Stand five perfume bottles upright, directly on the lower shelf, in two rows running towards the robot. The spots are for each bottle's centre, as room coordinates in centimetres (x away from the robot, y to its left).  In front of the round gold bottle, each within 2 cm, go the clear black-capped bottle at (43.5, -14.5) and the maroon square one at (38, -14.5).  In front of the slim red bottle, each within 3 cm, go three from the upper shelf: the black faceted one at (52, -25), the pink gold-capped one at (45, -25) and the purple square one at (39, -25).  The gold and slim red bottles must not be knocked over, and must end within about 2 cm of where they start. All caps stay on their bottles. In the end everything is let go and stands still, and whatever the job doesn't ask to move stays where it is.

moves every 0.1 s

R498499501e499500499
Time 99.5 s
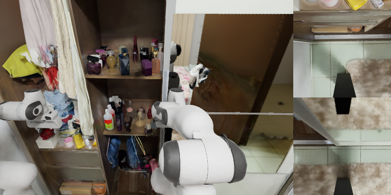C530 R539673442500600502600500496079e536592324 L346679446499600499600501496078e344591332

R492495504503500501500e495501497
R482489508506500501500e490503494
R474484510509500502500e483506490
R467481511511500502500e478507488
R462479513513500502500e473509486
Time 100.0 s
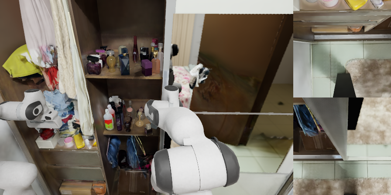C530 R527666447497599517600503496079e530594320 L346679446499600499600501496078e344591332

R457479513514500502500e469512486
R453481513515499502500e465514486
R452485512515499501500e462517486
R451491510515500501500e459520487
R452497509515501500500e458523488
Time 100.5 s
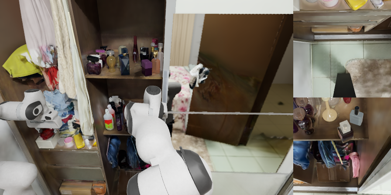C530 R502658454495590543600506498079e513602314 L346679446499600499600501496078e344591332

R455504509515501500500e457526490
R459511508513502499500e458528493
R464517508512502499500e459529496
R470523508511502498500e461529498
R477528507510502498500e465529500
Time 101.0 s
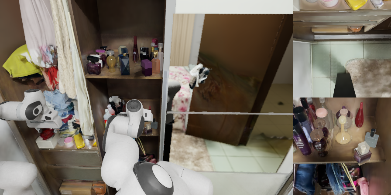C530 R483665458499579562600504496079e494616311 L346679446499600499600501496078e344591332

R485530507508503497500e468528502
R490529506507503498500e473526503
R493527505505503498500e477523504
R497524504504502498500e482519503
R499517503503502498500e487514503
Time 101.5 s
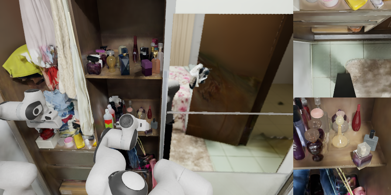C530 R479679460506572569600500492079e482627312 L346679446499600499600501496078e344591332

R500510502e493508502
R499503501e497503501
hold
hold
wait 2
R505506515498507501500
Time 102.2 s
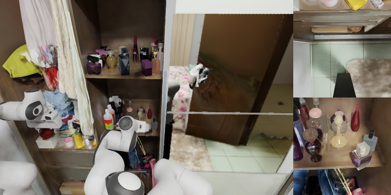C530 R480681461507572569599500489079e479630315 L346679446499600499600501496078e344591332

R510513528495514501500
R516521546491521500500
R515523553490524502500
R516524555490526503500
R516525554490527504500
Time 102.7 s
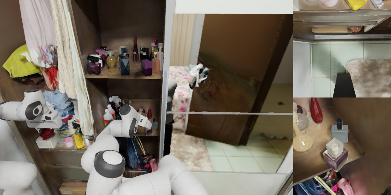C530 R490692484528582550587501451079e464636343 L346679446499600499600501496078e344591332

R516526554490527505500
R516525555491527506500
R516524556492527507500
R515525556492526508500
R515525556493526509500
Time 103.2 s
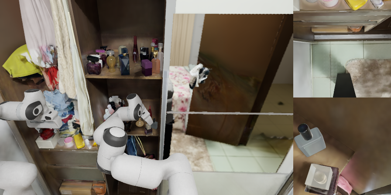C530 R500706511532592520552501415079e464644383 L346679446499600499600501496078e344591332

R515525557494527509500
R514525556495526509464
R512525554496525509464
R509525546498522508479
R505524540499520507500
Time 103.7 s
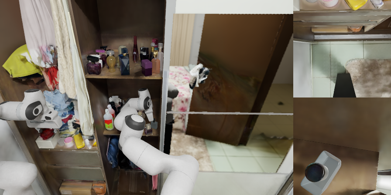C530 R510720537521598502509500400039e482652416 L346679446499600499600501496078e344591332

R499520527499515505508
R498516519499510504500
R498506509500505502500
R498500503
R497497499
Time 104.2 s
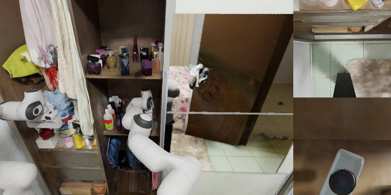C530 R510726544516599498496499400043e491658425 L346679446499600499600501496078e344591332

R497497499
R499498500
R499498500
R499498500
hold
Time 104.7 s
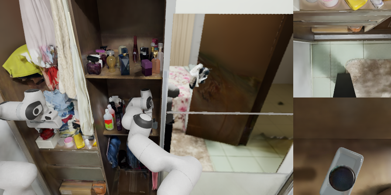C530 R510726543516599499496499400043e491658425 L346679446499600499600501496078e344591332

hold
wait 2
R511504500
R520509500
R518508501
R509510502
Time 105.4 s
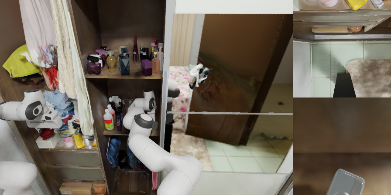C530 R516728543517599498496499400043e492658426 L346679446499600499600501496078e344591332

R504511501
R505511501
R504509502
R501505502
R500504502501500501460
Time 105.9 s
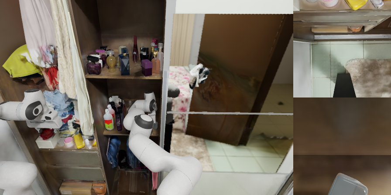C530 R517732543517599498496499400035e492660426 L346679446499600499600501496078e344591332

R500503502501500500460
R500501501500500500473
R500501501500500500480
R500501501500500500480
R500501501500500500480
R500498501
R500494501
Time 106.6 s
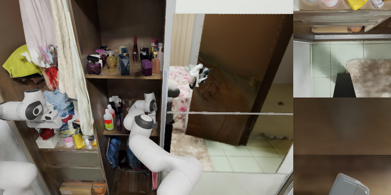C530 R517732543517599499496499400020e492660426 L346679446499600499600501496078e344591332

R500488500e501489500
R500483500e501486499
R500487500
R500496500
R500502499
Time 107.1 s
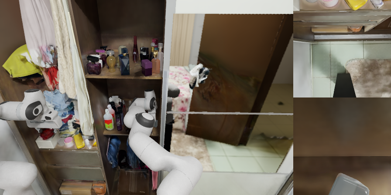C530 R517727543516599498496499400020e493657426 L346679446499600499600501496078e344591332

hold
hold
hold
hold
hold
R491482497500496500490
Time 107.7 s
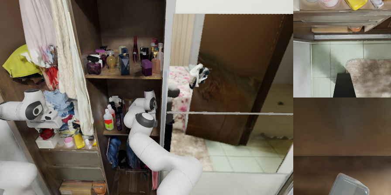C530 R517727544517599499497499400020e492656425 L346679446499600499600501496078e344591332

R481465495500492500490
R466450493500487500490
R460451492500484500490
R457471492500482500490
R457487490499482500490
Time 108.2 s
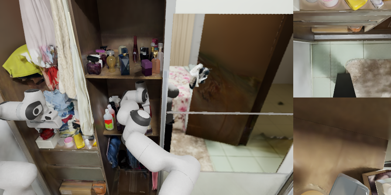C530 R497706541516599503524499403020e485647418 L346679446499600499600501496078e344591332

R460512486500483500490
R463525484501484500490
R476541489501488500490
R487548497500492500490
R498545509500495501490
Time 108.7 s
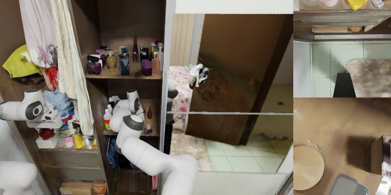C530 R483723535515599506545499411020e478651413 L346679446499600499600501496078e344591332

R500537514
R498521511
R498514505
R498506501
R499502501
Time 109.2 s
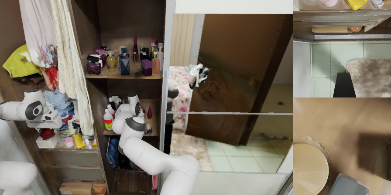C530 R483732538515599507546499411020e481657416 L346679446499600499600501496078e344591332

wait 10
R500501500500500500517
R500501500500500500517
R500501500500500500517
hold
R500498500
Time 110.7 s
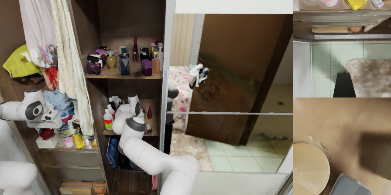C530 R483733539514599507546500411038e481657416 L346679446499600499600501496078e344591332

hold
hold
R498489498
R497479497
R498474492501500498500
R501478489501500496500
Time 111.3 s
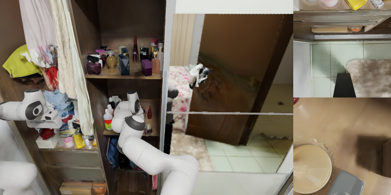C530 R482724537516598508546500411037e479653414 L346679446499600499600501496078e344591332

R508485480503501493519
R514486475505502492519
R523496466506504489511
R526507462507504487500
R523513469506503489500
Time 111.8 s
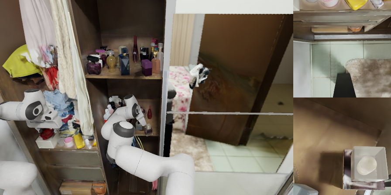C530 R491722523533593514541499409056e468651399 L346679446499600499600501496078e344591332

R518511478505502492500
R508503492502501497500
R504499499
hold
hold
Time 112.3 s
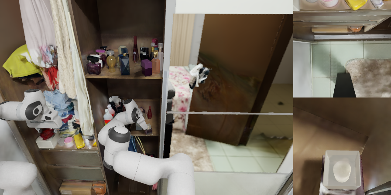C530 R494724519538591516540500408056e465654393 L346679446499600499600501496078e344591332

hold
R512504506
R523507512
R521507511
R512511508
R505512504
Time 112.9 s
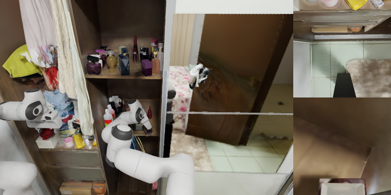C530 R502727522538591516540499408056e467655398 L346679446499600499600501496078e344591332

R508512504
R508510504
R503507503
R500505501500501500460
R501503501500501500460
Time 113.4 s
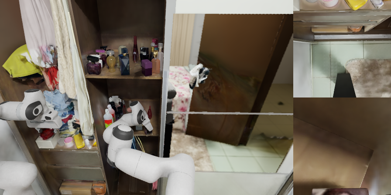C530 R505731523538591516539499408037e467657399 L346679446499600499600501496078e344591332

R499500501500500500460
R500500501500500500467
R500500501501500500467
R500500501501500500467
R500497501
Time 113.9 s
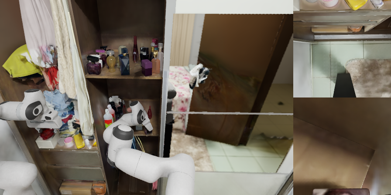C530 R504731523538591516539500408033e467657400 L346679446499600499600501496078e344591332

R500493500
R500487500
R500482499
R500488498
R500495498
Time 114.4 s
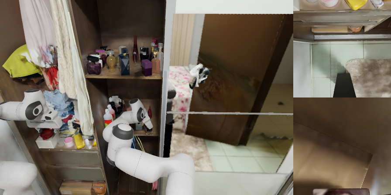C530 R504726524537591516539500408033e467655399 L346679446499600499600501496078e344591332

hold
hold
hold
hold
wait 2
R495496498500488500490
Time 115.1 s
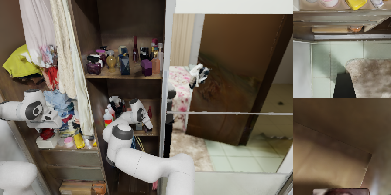C530 R504726524538591517543499410033e467654398 L346679446499600499600501496078e344591332

R490492495500477500490
R486492491500473501490
R487495491500473501490
R488498496500472501490
R488500496500472501490
